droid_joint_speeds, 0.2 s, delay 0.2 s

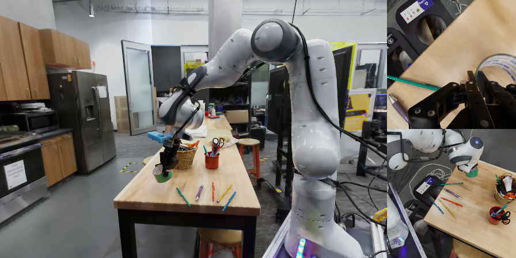R joints 6 7 0 -130 27 142 88, 546 94 81, 8 29 -95, 97 -24 1, 8. Camera -63 636 440, 62 -76 -19, -78 -63 -1

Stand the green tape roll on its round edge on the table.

[0.24, 0.12, -0.01, 0.22, -0.99, -0.26, 0.86, 1.00]
